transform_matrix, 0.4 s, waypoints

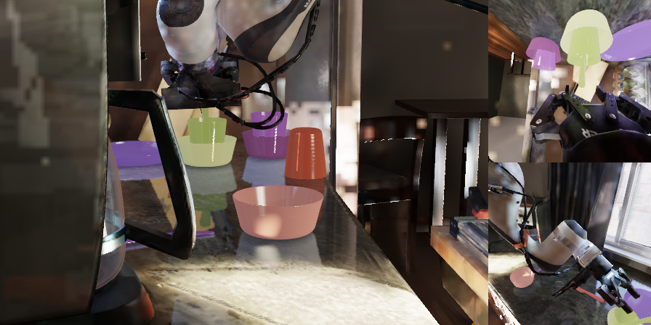R 524 -395 154, -7 -90 -43, 100 -6 -5, 68. Camera 479 1007 271, -2 -98 -19, -100 2 0
matrix: -0.022 0.997 -0.072 0.524 0.437 -0.055 -0.898 -0.395 -0.899 -0.052 -0.434 0.154; gripper: 0.068

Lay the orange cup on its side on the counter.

matrix: 0.055 0.993 -0.100 0.380 0.597 -0.113 -0.794 -0.283 -0.800 -0.016 -0.599 0.139; gripper: 0.089
